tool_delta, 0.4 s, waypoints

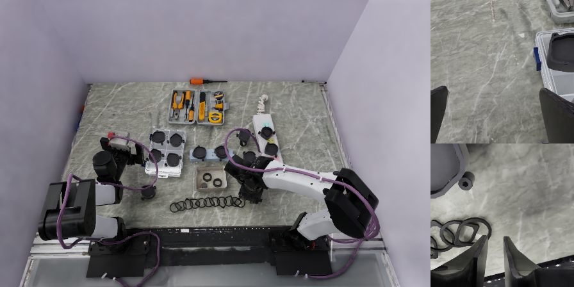R 133 914 330, 10 97 23, 93 -1 -36, 16. L -312 863 523, 12 18 98, 99 7 -14, 88. Camera 953, 1 85 52, 100 -1 0

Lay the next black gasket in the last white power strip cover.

R484495499492500535501 L500500500500500500500
